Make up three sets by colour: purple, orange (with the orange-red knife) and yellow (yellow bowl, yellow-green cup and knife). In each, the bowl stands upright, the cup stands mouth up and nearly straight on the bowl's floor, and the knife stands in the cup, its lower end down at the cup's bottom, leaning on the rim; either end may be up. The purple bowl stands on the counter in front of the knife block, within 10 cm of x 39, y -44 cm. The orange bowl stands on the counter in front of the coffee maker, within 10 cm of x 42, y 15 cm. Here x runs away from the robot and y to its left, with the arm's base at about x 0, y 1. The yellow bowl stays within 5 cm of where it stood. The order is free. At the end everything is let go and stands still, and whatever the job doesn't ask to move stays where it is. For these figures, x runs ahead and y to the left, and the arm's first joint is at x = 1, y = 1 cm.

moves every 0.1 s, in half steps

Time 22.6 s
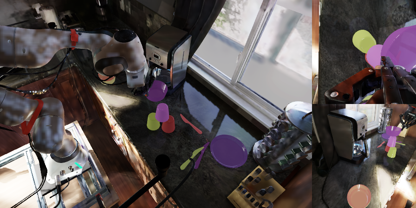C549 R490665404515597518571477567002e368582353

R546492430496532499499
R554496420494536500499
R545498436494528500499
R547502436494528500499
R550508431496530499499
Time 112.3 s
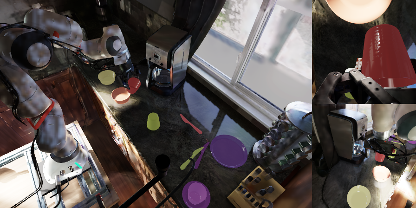C549 R467696452528593475564501576074e396580375

R436486506482488472490
R441488505483488473490
R435496511482486472490
R433502513480486470490
R437512512480486472490
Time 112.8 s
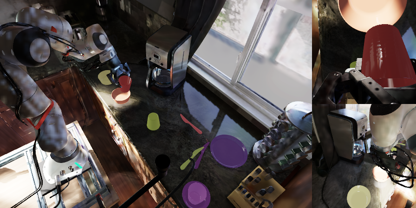C549 R454694454544584467561500579074e394580376

R442518515481486474490
R457520515484488477490
R469520516487490481490
R484520517490490486490
R491520515491492490490
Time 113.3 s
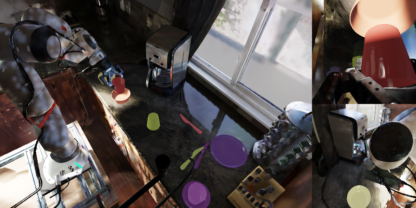C549 R446698455556573462558499582074e398581381

R497530513494492493490
R499540511495494497490
R498552509498494499490
R498556509498494501490
R498548509498492501490
